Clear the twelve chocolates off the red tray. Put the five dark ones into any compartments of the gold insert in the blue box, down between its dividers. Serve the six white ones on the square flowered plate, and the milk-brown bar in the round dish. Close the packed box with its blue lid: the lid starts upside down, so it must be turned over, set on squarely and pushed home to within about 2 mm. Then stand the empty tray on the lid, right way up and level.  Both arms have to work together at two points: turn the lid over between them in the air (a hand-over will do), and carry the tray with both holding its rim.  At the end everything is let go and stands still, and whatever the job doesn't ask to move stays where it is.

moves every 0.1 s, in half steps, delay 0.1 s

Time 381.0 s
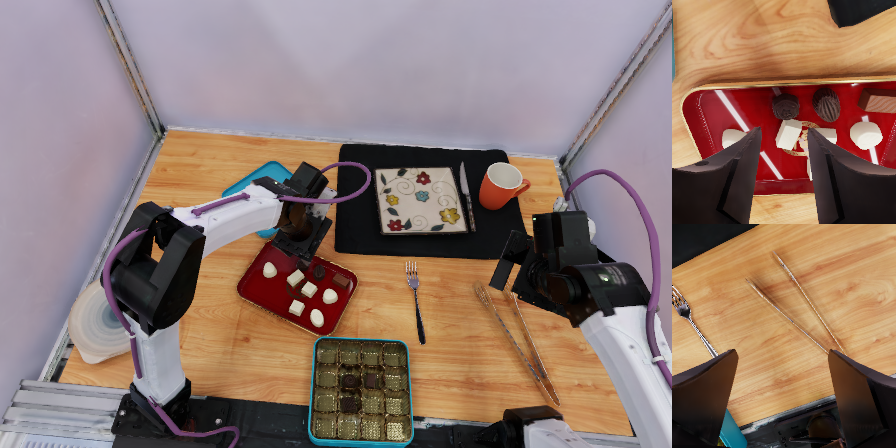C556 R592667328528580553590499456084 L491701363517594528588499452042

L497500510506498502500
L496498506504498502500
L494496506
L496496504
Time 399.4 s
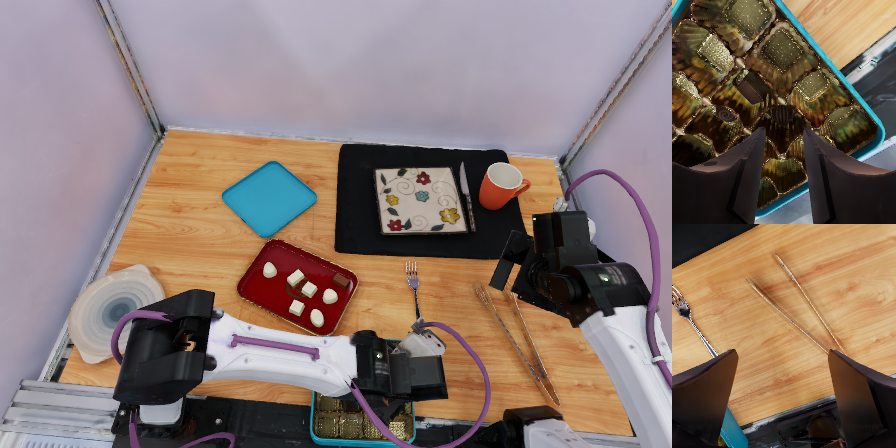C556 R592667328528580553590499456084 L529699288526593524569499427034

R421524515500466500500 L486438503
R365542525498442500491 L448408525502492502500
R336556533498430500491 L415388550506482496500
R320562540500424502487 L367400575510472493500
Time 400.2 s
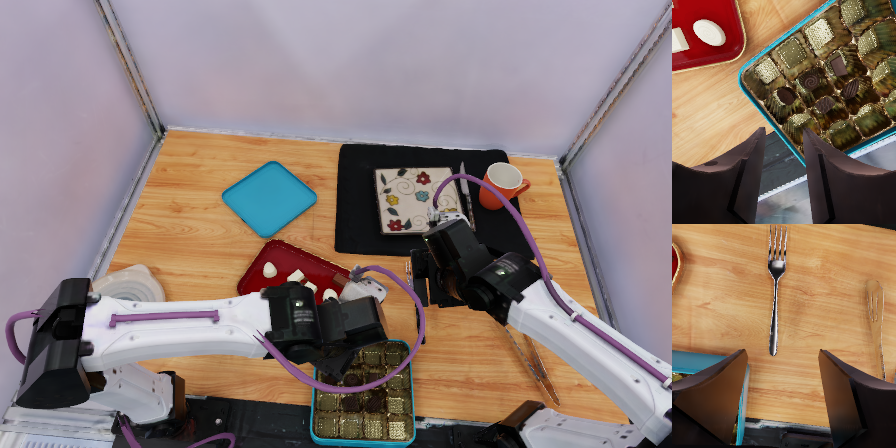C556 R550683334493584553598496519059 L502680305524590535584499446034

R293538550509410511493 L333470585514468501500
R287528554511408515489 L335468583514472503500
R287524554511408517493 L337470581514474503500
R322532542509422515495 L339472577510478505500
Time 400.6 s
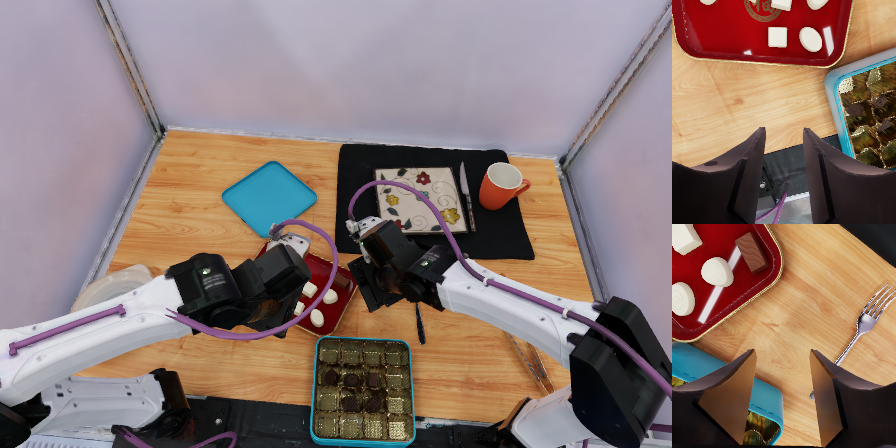C556 R523694340471585544582498557046 L477674322517586548595499469034

R360540529509436513500 L342476572508482505500
R415532516507458512500 L350476568506486504500
R447518509507474510500 L358476567506490502500
R463496510507484512500 L390478561506498498500
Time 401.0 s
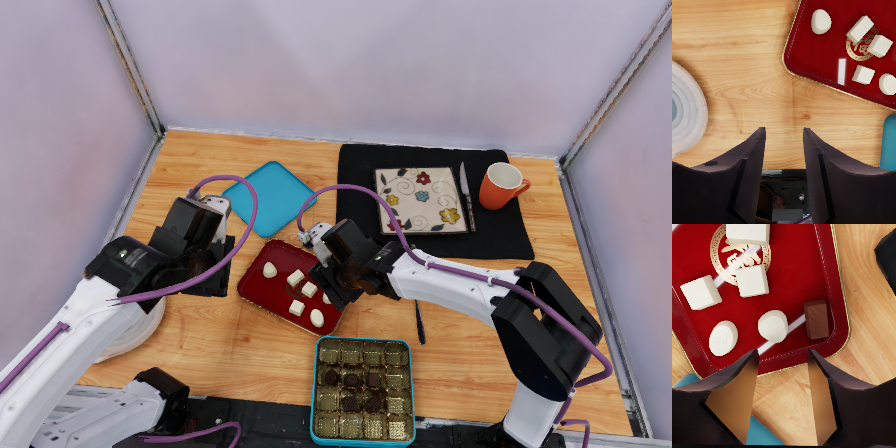C556 R510703343461585536567499574046 L449670335501584555600503494034

R468486508507490512500 L420470561510506495500
R474488506507490510500 L469468550514516495500
R478490503505492508500 L502470538514522495500
R480492501502492506500 L520476525514522495500
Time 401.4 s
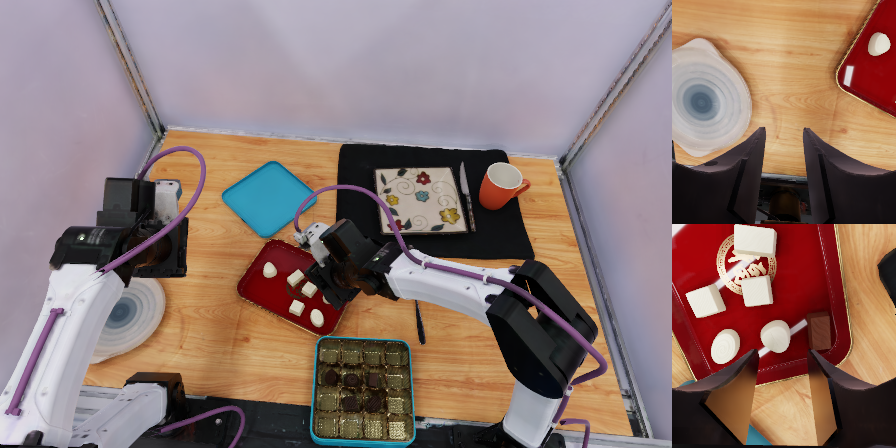C556 R508702344459583537566499575046 L436670340497584554600503500034

R482492499502492506500 L521476519512516495500
R484494499502494504500 L517476517512514495500
R486494501502496504500 L517476517512512495500
R490496501 L515478515512510495500
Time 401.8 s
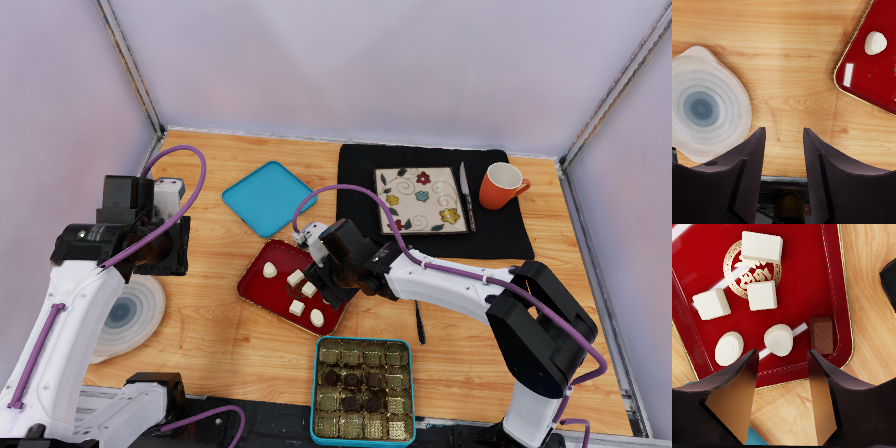C556 R506701344456582536564500577046 L437669341501584555600502495034

R494496502 L511482511508506497500
R498498502 L506490506504504498500
L504498502
hold
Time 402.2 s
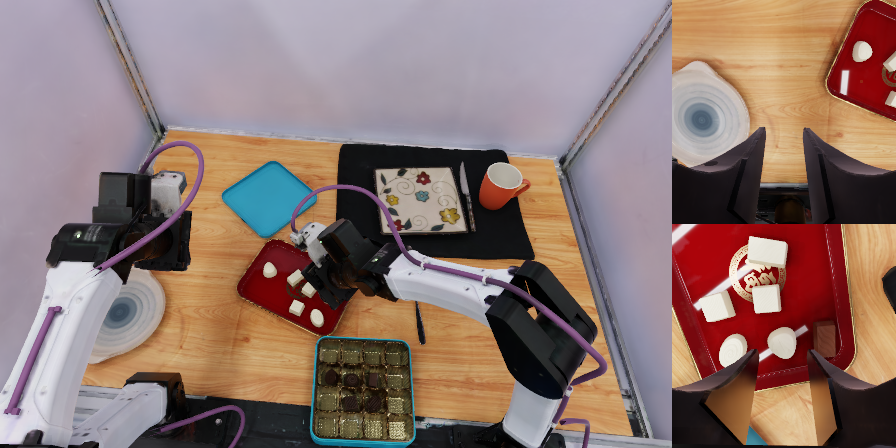C556 R506701344455582536563500577046 L438666343504581559600501492034

L498504498
L498506498
L498504498
L498504498
L498504498
L498504498
L498504498
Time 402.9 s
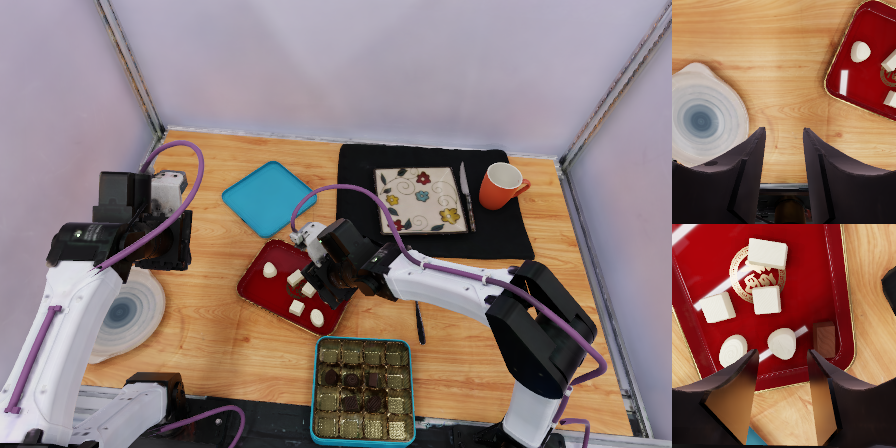C556 R505701344455582537563500577046 L438666343504581558600501492034

hold
R494510502500500502500
R488520505502500504500
R488530505
R492534503
R498534498
R506536494
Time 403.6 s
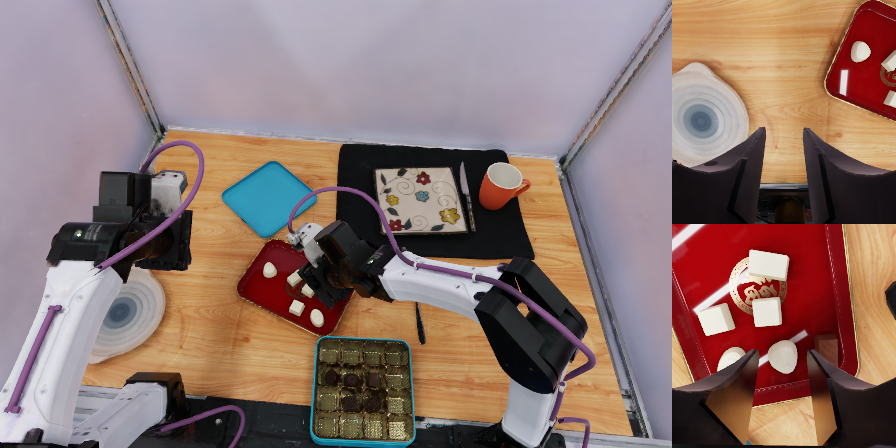C556 R503704346453580538563500578046 L438666343504581558600501492034

R511536487498500496500
R517536483494500494500
R517530485496500494500
R515524487496500494500
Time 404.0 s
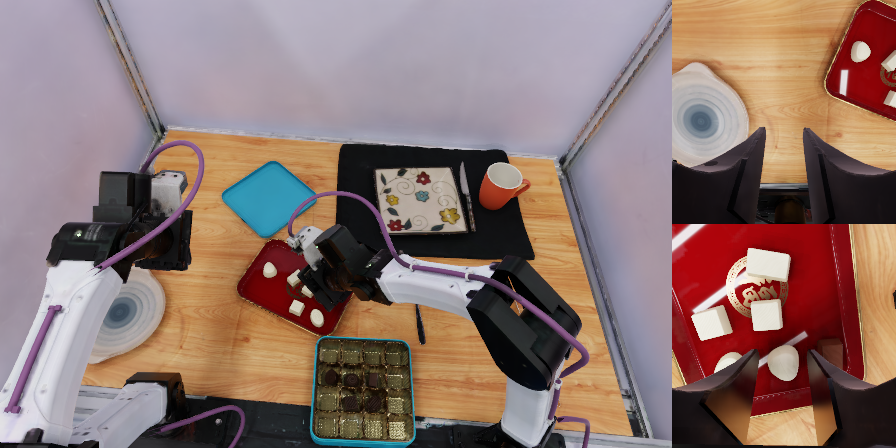C556 R503707345454580538563500578046 L438666343504581558600501492034

R515522487496500494500
R515520487496500496500
R513518487
R513516489
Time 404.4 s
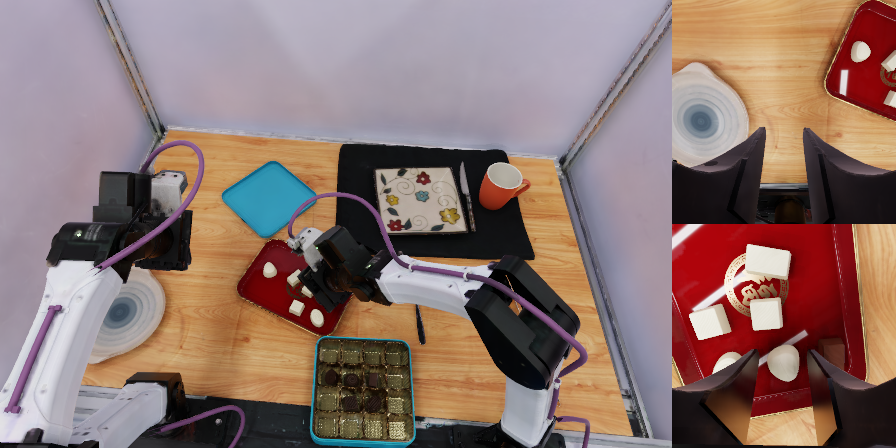C556 R503707345454581537563500578046 L438666343504581558600501492034

R511514489
R508508493
R504504498
hold
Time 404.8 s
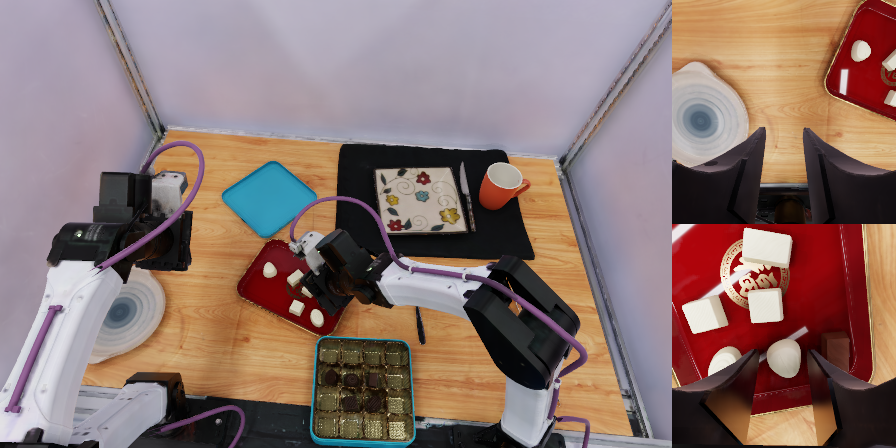C556 R505709344455582536563500578046 L438666343504581558600501492034

hold
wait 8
R502500498500500498472
R502500498500500498472
R502502498498500498479
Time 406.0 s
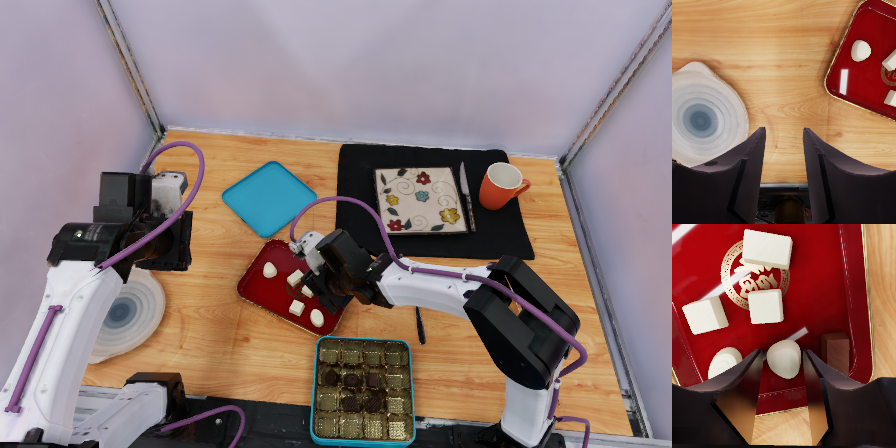C556 R504709344455581536563500578030 L438666343504581558600501492034

R504502498498500498489
R502500498500500498489
R502500498500500498489
R504466500
R506432502
R526406534500514498490
R543380573502528502490
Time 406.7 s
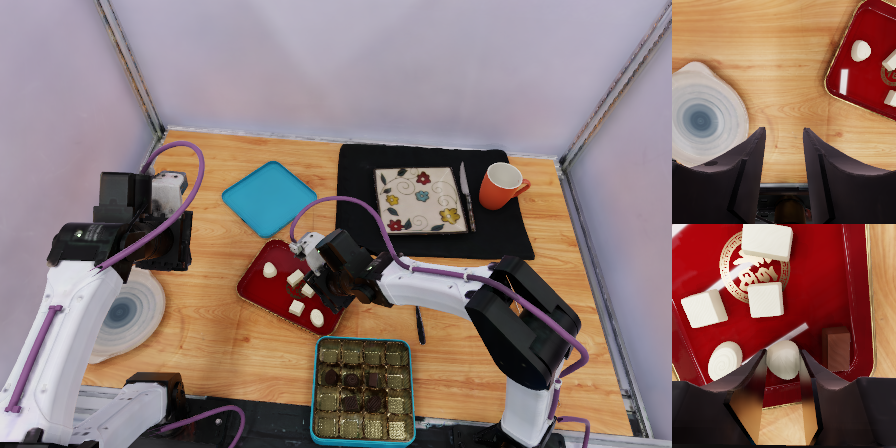C556 R506708342458585533563500578030 L438666343504581558600501492034

R560390622509544507490
R584420653509556507490
R597454660506564506490
R599476660506566502490
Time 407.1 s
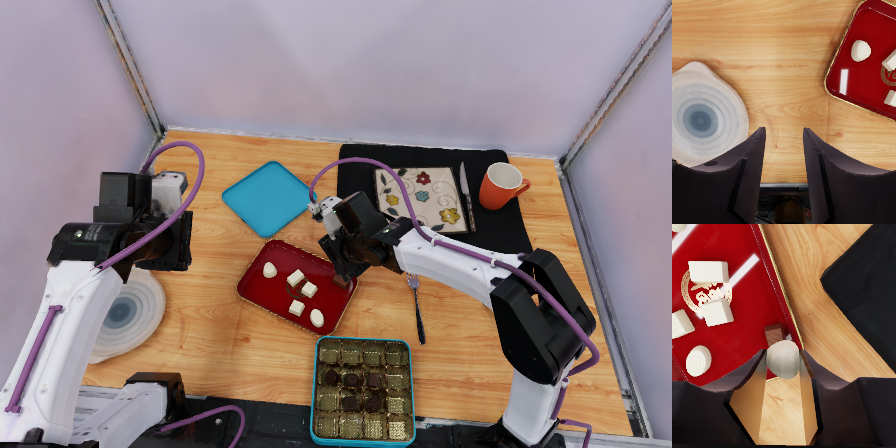C556 R517695361464583544578501562030 L438666343504581558600501492034

R592490658504566502490
R594494656504566500490
R597488660506566502490
R599482664508568501490
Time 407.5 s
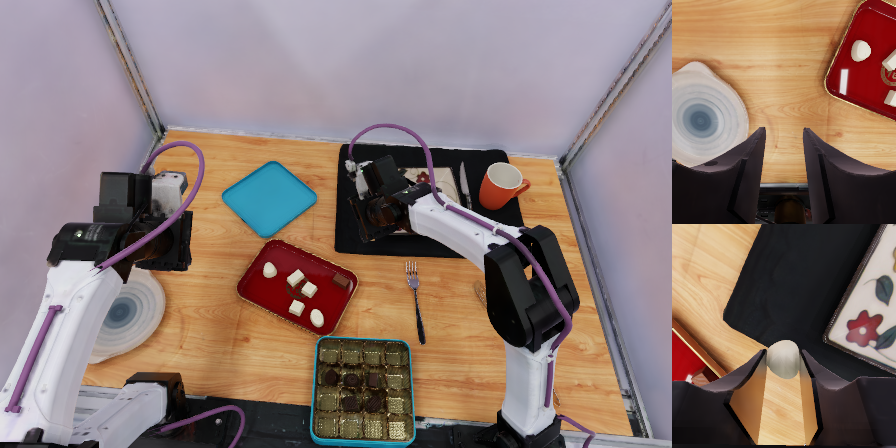C556 R530697383479583551593501536030 L438666343504581558600501492034

R598484656506562500490
R596490646506556500490
R584496617504540498490
R572500592502530498490
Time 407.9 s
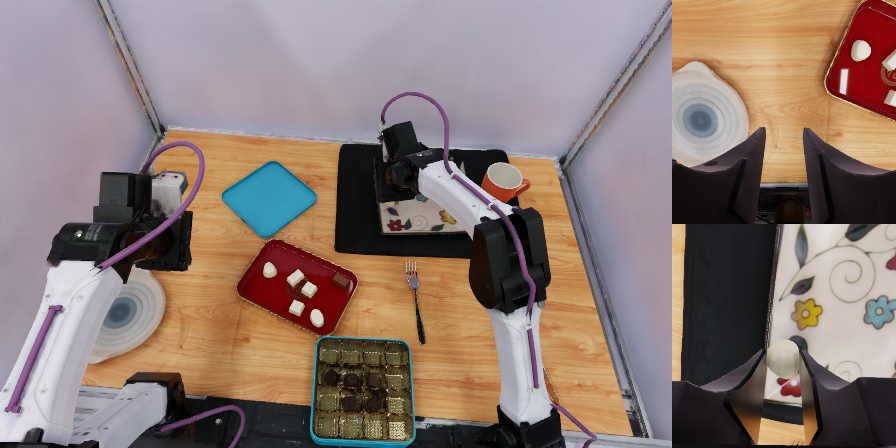C556 R543697407492582557599502511030 L438667343504581558600501492034

R550502553500518496490
R528502530502512498490
R515496511504508498490
R509488511506508498490
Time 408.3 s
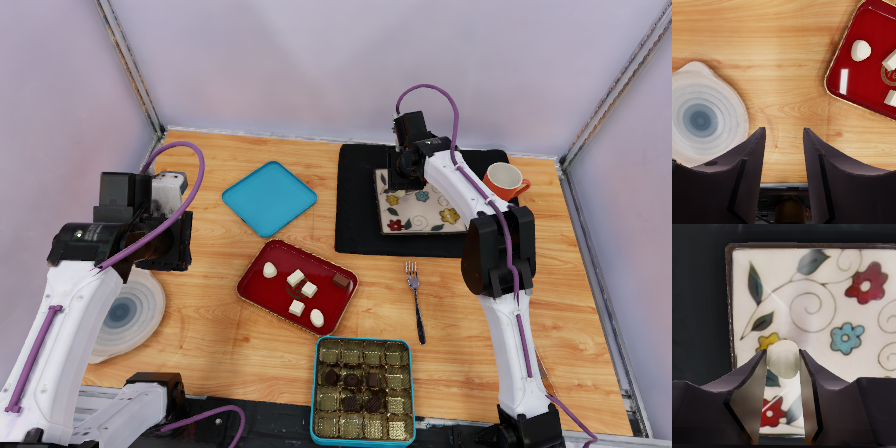C556 R548700412495583555600501506030 L438667343504581558600501492034

R507488514506508498490
R507486514508508497490
R509486513508508497490
R509486515508508499490
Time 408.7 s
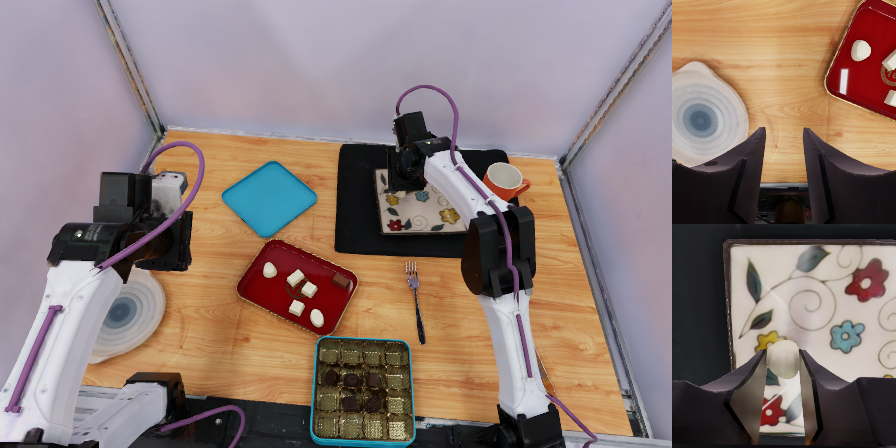C556 R549700412496583555600501506030 L438667343504581558600501492034

R507486516508506499490
R503486514508504499490
R501486512506502502490
R499488512
